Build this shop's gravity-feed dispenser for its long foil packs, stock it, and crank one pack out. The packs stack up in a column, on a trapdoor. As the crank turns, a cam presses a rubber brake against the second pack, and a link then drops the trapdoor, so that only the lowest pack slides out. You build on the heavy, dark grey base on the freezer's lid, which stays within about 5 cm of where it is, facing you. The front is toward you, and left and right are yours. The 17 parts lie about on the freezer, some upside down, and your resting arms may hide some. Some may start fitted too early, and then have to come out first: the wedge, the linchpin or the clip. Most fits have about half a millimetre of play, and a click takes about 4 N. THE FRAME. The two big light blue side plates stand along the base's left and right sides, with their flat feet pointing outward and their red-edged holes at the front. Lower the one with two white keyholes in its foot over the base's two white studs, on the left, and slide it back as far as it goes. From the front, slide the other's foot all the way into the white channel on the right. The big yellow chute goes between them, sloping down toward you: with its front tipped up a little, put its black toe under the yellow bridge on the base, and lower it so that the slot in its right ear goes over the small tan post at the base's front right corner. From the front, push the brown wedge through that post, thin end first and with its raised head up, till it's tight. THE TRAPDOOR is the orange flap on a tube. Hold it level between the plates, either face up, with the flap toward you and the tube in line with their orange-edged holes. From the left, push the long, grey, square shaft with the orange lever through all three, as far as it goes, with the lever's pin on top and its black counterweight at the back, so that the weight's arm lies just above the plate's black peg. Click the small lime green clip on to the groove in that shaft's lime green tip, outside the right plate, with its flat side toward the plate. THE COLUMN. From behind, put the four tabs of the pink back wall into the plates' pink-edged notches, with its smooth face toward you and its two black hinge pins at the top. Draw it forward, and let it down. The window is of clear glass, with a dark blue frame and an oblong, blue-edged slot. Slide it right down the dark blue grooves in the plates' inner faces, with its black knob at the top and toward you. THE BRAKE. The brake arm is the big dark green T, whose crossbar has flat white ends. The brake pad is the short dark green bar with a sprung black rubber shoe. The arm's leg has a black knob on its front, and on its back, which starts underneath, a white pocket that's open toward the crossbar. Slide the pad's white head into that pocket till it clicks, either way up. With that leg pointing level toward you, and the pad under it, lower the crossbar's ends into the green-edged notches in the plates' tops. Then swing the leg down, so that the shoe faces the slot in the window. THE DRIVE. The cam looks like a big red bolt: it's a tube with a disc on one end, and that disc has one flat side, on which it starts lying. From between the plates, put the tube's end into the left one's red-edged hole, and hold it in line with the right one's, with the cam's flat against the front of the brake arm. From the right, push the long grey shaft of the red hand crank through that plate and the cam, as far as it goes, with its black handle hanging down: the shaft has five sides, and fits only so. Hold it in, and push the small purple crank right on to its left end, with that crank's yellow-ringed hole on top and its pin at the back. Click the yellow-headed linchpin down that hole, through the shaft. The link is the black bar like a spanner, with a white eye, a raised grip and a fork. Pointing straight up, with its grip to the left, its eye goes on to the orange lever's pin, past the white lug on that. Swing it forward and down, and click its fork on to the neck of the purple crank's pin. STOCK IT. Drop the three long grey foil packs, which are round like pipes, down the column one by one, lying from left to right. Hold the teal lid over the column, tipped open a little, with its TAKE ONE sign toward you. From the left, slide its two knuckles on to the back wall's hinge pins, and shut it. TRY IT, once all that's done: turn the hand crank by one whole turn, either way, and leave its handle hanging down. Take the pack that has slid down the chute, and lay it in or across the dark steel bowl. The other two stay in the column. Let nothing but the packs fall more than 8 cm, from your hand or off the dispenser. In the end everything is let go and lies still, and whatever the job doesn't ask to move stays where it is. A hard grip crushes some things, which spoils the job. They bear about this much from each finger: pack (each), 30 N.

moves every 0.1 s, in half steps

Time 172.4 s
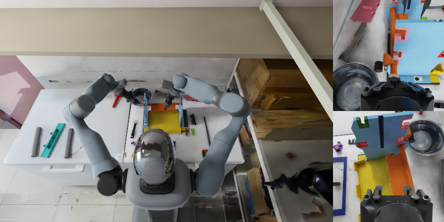C556 R493753426467594508516497599046e576654356 L447764442557582501502500400000e396663360

R493514441499516506486e518470466
R500516439503524504495
R499514441499516504500
R497520441499516506500
